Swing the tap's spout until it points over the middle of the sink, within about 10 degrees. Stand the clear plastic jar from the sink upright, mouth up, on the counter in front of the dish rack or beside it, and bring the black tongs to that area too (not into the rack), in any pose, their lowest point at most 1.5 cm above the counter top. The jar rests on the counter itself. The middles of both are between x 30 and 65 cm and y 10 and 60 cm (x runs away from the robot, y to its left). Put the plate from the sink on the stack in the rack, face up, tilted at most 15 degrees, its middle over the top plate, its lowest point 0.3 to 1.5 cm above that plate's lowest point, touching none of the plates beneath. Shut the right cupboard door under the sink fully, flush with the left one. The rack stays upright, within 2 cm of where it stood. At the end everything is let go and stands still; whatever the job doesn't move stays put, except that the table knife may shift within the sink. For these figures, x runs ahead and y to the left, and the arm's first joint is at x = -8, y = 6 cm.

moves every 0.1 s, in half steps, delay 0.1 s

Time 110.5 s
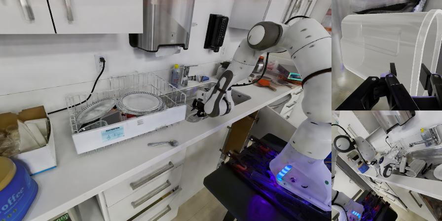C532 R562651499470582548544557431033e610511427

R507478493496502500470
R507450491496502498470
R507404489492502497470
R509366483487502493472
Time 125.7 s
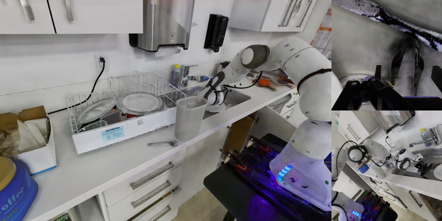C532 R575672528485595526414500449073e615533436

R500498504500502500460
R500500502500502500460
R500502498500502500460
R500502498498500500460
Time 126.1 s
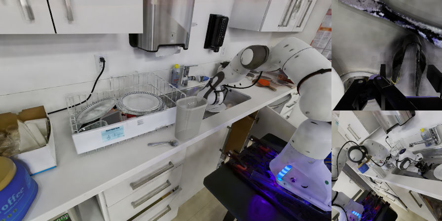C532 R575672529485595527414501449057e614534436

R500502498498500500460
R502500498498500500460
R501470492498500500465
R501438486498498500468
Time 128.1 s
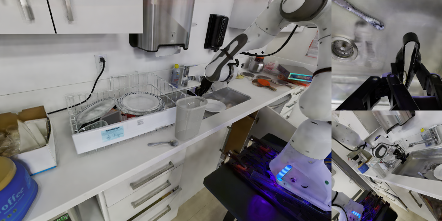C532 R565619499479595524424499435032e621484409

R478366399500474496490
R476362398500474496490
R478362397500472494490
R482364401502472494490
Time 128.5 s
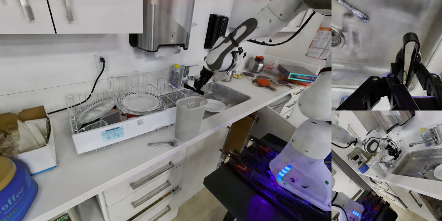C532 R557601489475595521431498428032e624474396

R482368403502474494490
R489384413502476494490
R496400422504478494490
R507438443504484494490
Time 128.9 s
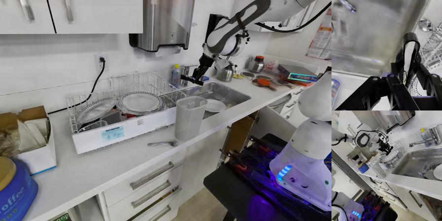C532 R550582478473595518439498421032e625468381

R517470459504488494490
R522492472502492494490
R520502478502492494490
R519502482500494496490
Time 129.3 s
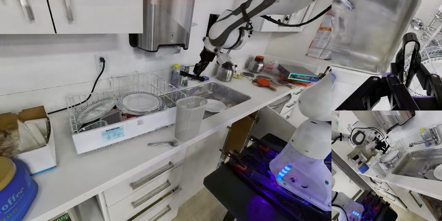C532 R549576474473595518441499419032e626466374

R519500482502494496490
R517498487502496496490
R513496489
R509494493
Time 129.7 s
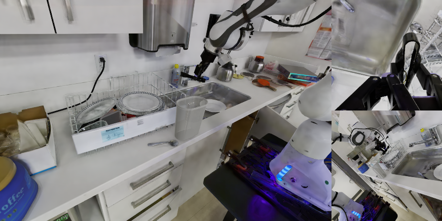C532 R550577472474595517443499418032e626465373

R506496498
hold
hold
R498502502
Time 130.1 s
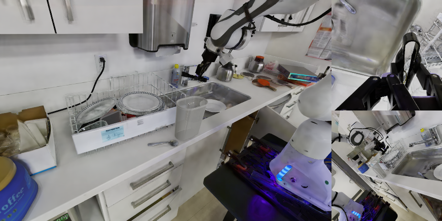C532 R551576471475595518444501417032e627465371

R496502502
R496502502
R496502502
R496502502
R496502504
R496502504
R496502504
R478498480500490500490
R460494457500482500490
R458494451500482502490
R449488438498478502490
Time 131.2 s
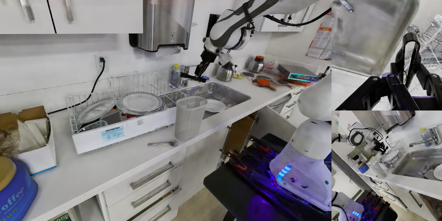C532 R549576469475595517447501415032e626465370

R450484430500476502490
R448480422500474500490
R461480437500480500490
R462480433500478502490
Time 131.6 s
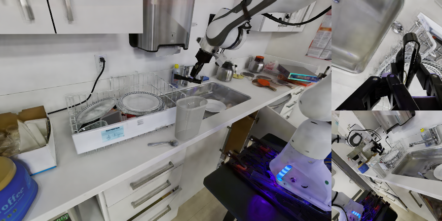C532 R539575458473595512459500409032e626465368

R460480431502476502490
R456482423502474502490
R467484436502480500490
R464486433502480500490
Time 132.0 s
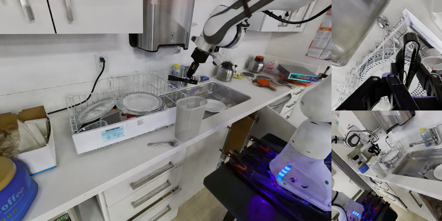C532 R533573451471595509469500405032e625465365

R462486429500478502490
R456486421500476502490
R465488437500480502490
R463490437502480502490
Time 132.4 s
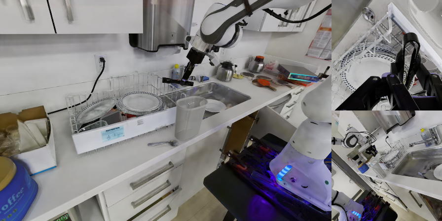C532 R526572441470595506480500402032e625464363

R460492433500480502490
R452492424500478502490
R461492439500482502490
R457494437500482502490
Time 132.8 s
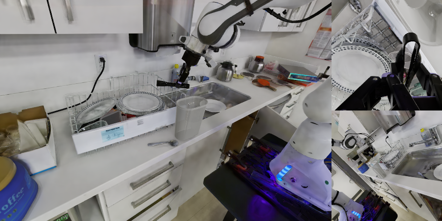C532 R519572431470595503491500400032e625464362

R455498435500480502490
R446500428500478502490
R453500444498482502490
R449506444498482502490
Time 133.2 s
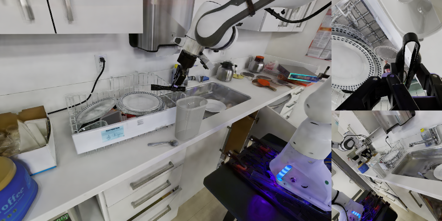C532 R513573421470595501500501400032e624465361

R445510442498482502490
R437516435498480502490
R446512450500484502490
R442516449500484504490
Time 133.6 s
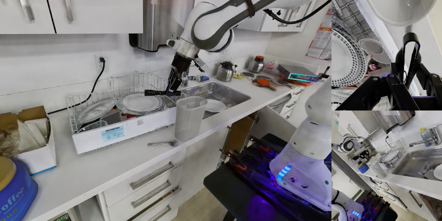C532 R507574411471596497510500400032e622465362

R440518449502486504490
R433522439502484504490
R442518451500490504490
R440524449500490504490
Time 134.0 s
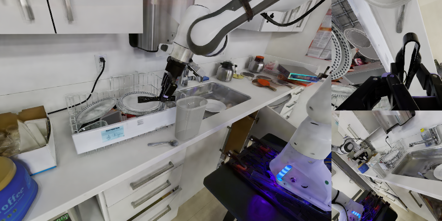C532 R501577402472596494519500402032e619466365

R438528447500490504490
R431534439500488504490
R440528451498492504490
R442538453498494504490
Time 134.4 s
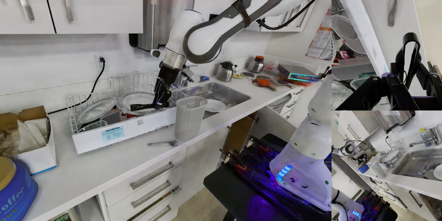C532 R495581393472596493526500404032e615467370

R442548454498494504490
R440560449498492506490
R448550458498494506490
R453560466498496504490
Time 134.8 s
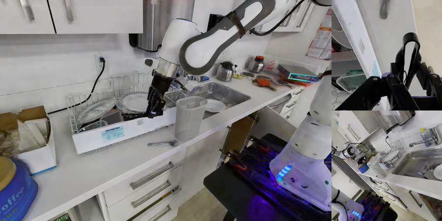C532 R489589385472596491533500405032e608471376

R458570473
R458582473500498504490
R462568477
R466574481
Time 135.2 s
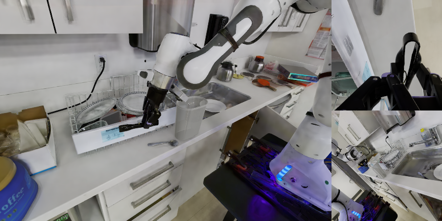C532 R486599381473596490535500406032e602475381

R471580488
R473590490
R475574490
R477578490
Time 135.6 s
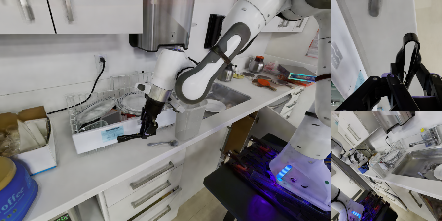C532 R484609379473596489536500407032e596480384

R477582492
R477592494
R479574494
R479580494
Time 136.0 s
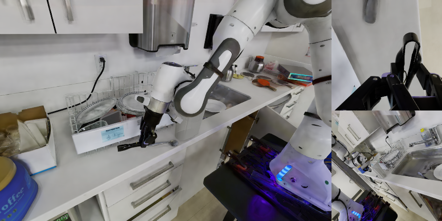C532 R484620379473596489536499407032e589486386

R480584496
R480568498
R482556495
R482542497
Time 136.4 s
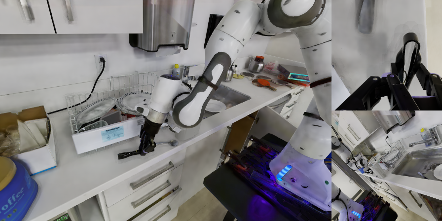C532 R483631378473596489535499406032e583492388

R484526499
R486514499
R486508499
R490506499
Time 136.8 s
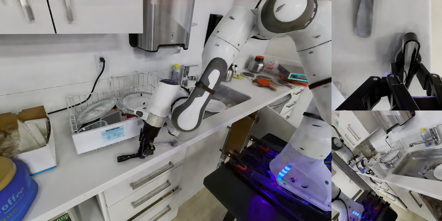C532 R482635378473595489535499406032e581495388

R490506499502502504528
R490506499502502502528
R492506497500502502528
R494504498500500502521
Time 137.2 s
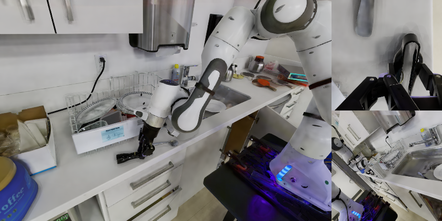C532 R482635378472595489535500406043e580495388

R496470500500500502513
R500436502500500500505
R504390504
R517356507
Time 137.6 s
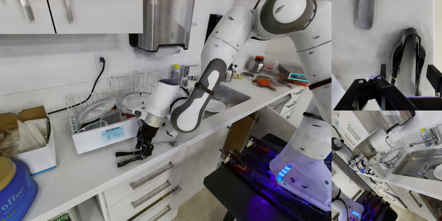C532 R479631377469594489535501406061e582493388

R531334514502500494492
R547330516502500494492
R564336523501502492490
R574344528501504492500
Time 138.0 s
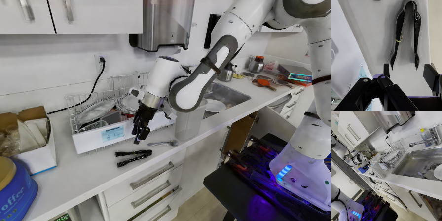C532 R476610379467594489532500405052e591484386

R588358543503510492494
R597370556503516492500
R608390572503526492500
R617404583503532490500
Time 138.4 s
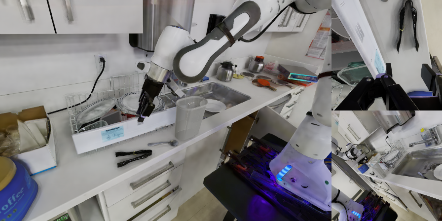C532 R481588387466594491524499403046e605473380

R615430581503534490500
R610448575503532492500
R602464566503530492500
R597472562501532492500
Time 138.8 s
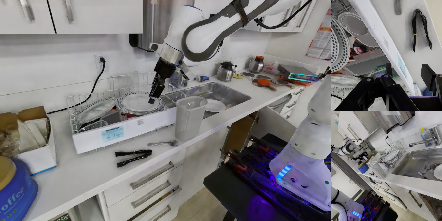C532 R492576401466594498505500400046e616467370

R595474563499534492500
R591476561500534494500
R589474561500536494500
R589474559500536494500
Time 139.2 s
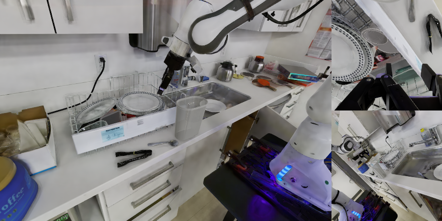C532 R501571413467594504488500401046e621465364

R587474555498536494500
R587474555498534494500
R582476550498532494500
R576480542498528494500
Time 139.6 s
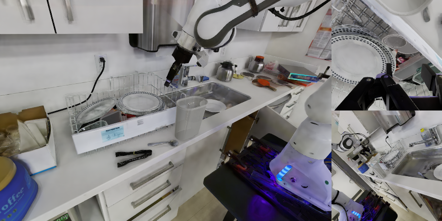C532 R509566424468594510471501404046e624464360

R567486531496524494500
R555494514495518492500
R551498508497514492500
R546498504498512494500
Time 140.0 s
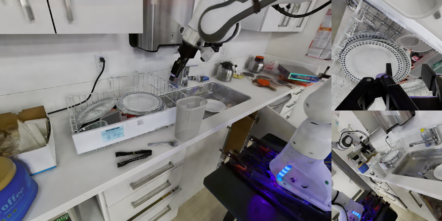C532 R514563431469594514459500409046e626464358

R545498504498510494500
R545500504497510492500
R544500502497508492500
R542502503497508492500
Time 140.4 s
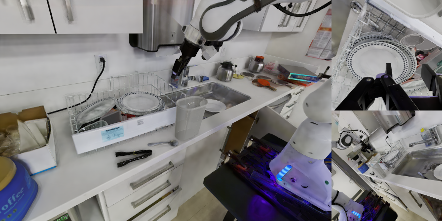C532 R516562434470594515455499411046e626464357

R540500503497508492500
R540500503499508492500
R536502497499504492500
R534504493499502492500
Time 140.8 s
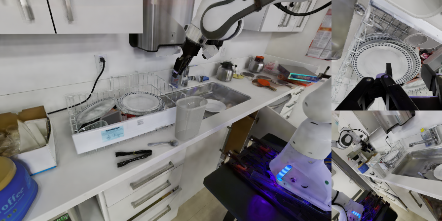C532 R518561436470594516451499413046e627464356

R531506489499500492500
R531506489497500492500
R531506489497500492500
R531506489497500492500
R525504490500500494500
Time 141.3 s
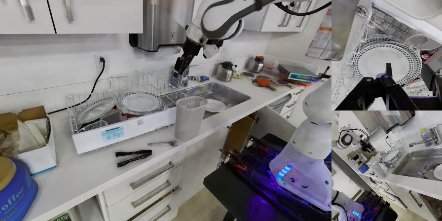C532 R520561436471595515450499413046e627464356

R517504491
R509502493
R502502496
hold
